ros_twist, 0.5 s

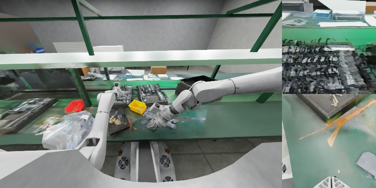R 126 -27 58, 17 53 -83, 95 -30 0, 0. L 514 206 121, 90 -3 -44, -3 -100 2, 119. Base. Camera -234 24 570, 84 -1 -54, -3 -100 -2

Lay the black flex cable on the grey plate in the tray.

right_twist: {linear: {x: 0.135, y: -0.061, z: 0.020}, angular: {x: 0.00, y: 0.00, z: -0.38}}
right_gripper: {position: 0.000}
left_twist: {linear: {x: 0.000, y: 0.000, z: 0.000}, angular: {x: 0.00, y: 0.00, z: 0.00}}
left_gripper: {position: 0.119}
cmd_vel: {linear: {x: 0.000, y: 0.000}, angular: {z: 0.000}}
